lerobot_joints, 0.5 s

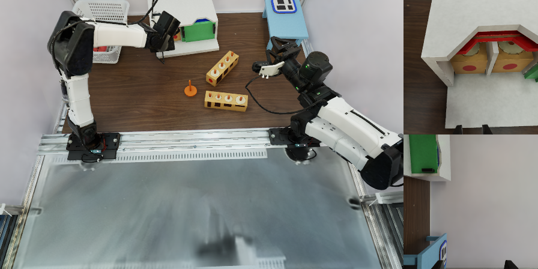R joints 27 26 11 15 2 -89, 251 -281 231, 91 42 0, 1 0 100, 50. L joints -44 117 82 -20 -38 -38, 432 134 98, 75 12 -65, 14 -99 -2, 15. Camera -291 -23 746, 39 -1 -92, -3 -100 0
{"right_j1.pos": 27.4, "right_j2.pos": 25.6, "right_j3.pos": 10.5, "right_j4.pos": 15.2, "right_j5.pos": 2.4, "right_j6.pos": -89.2, "right_grip.pos": 56, "left_j1.pos": -43.7, "left_j2.pos": 117.2, "left_j3.pos": 82.5, "left_j4.pos": -19.7, "left_j5.pos": -37.7, "left_j6.pos": -38.5, "left_grip.pos": 17}

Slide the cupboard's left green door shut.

{"right_j1.pos": 27.4, "right_j2.pos": 25.6, "right_j3.pos": 10.5, "right_j4.pos": 15.2, "right_j5.pos": 2.4, "right_j6.pos": -89.2, "right_grip.pos": 56, "left_j1.pos": -51.0, "left_j2.pos": 131.2, "left_j3.pos": 101.6, "left_j4.pos": -22.5, "left_j5.pos": -47.6, "left_j6.pos": -41.8, "left_grip.pos": 30}
